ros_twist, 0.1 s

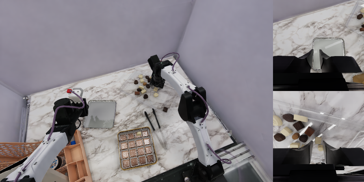R 533 -295 30, 27 -20 -94, -62 -78 -1, 37. L 516 169 97, 80 -29 -53, -35 -94 0, 26. Camera 125 -10 756, 50 -17 -85, -34 -94 -1

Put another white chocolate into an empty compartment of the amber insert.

right_twist: {linear: {x: 0.005, y: 0.000, z: 0.005}, angular: {x: 0.00, y: 0.00, z: 0.00}}
right_gripper: {position: 0.036}
left_twist: {linear: {x: 0.000, y: 0.000, z: 0.000}, angular: {x: 0.00, y: 0.00, z: 0.00}}
left_gripper: {position: 0.026}
